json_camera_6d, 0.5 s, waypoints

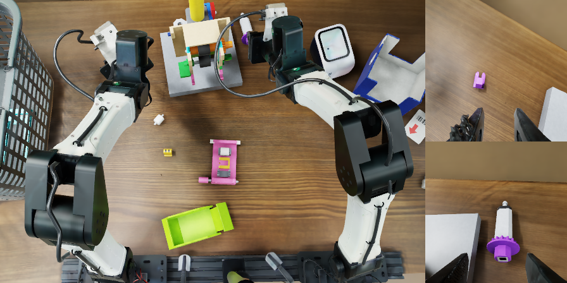R 118 -272 913, -26 -61 75, 97 -18 19, 47. L -216 -207 858, -34 -52 78, 83 -56 -2, 24. Camera 903, 0 -29 -96
{"right": {"position": [0.118, -0.272, 0.913], "rotation": [-0.013, -0.770, -0.637, 0.965, -0.176, 0.193], "gripper": 0.047}, "left": {"position": [-0.216, -0.207, 0.858], "rotation": [-0.447, -0.643, -0.622, 0.829, -0.559, -0.019], "gripper": 0.024}}

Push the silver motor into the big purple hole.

{"right": {"position": [0.115, -0.260, 0.951], "rotation": [0.030, -0.805, -0.593, 0.972, -0.116, 0.205], "gripper": 0.048}, "left": {"position": [-0.246, -0.217, 0.919], "rotation": [-0.352, -0.776, -0.524, 0.873, -0.474, 0.115], "gripper": 0.024}}
